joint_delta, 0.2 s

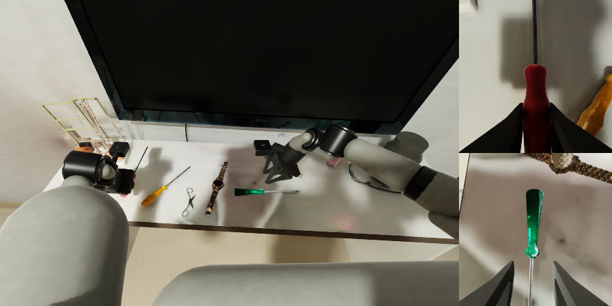R joints -23 41 -39 -107 -10 28 -67, 488 -65 87, -3 50 -86, 100 6 -1, 35. L joints 11 36 16 -120 16 74 -22, 485 364 57, 46 -4 -89, -10 -99 0, 23. Torso joints 635. Base. Camera 63 61 628, 70 -1 -72, -2 -100 0

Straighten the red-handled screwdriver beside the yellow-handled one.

R500500500500500500500501 L509453504513489490537477 B500500500
